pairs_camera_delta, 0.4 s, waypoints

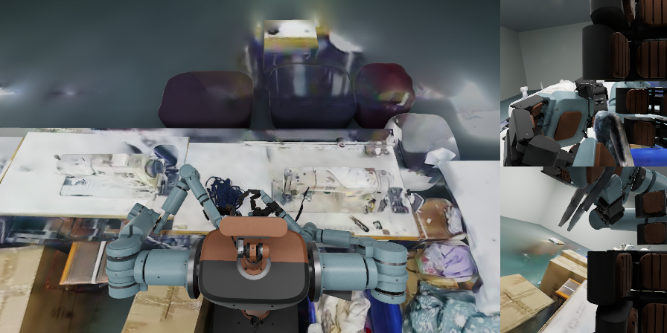R -19 180 1139, -79 60 -14, 57 63 -53, 48, tips -73 -72 109, -82 -127 117, -60 -142 115, -14 -82 62, 5 -92 53. L -44 198 1099, 84 -34 41, 54 58 -61, 19, tips -70 83 99, -73 117 109, -46 116 103, -12 83 62, 8 92 54. Camera 1276, -2 -53 -85

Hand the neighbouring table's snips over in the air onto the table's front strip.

R: grip=+4 index index_x=+0 index_y=+0 index_z=+0 middle middle_x=+0 middle_y=+0 middle_z=+0 ring ring_x=+0 ring_y=+0 ring_z=+0 little little_x=+0 little_y=+0 little_z=+0 | L: position x=+19 y=-22 z=+1 rotation rx=+5.5 ry=-1.6 rz=+1.7 grip=-6 thumb thumb_x=+0 thumb_y=+0 thumb_z=+0 index index_x=+0 index_y=-1 index_z=+0 middle middle_x=+0 middle_y=+1 middle_z=+1 ring ring_x=+0 ring_y=+0 ring_z=-1 little little_x=+0 little_y=+0 little_z=-1
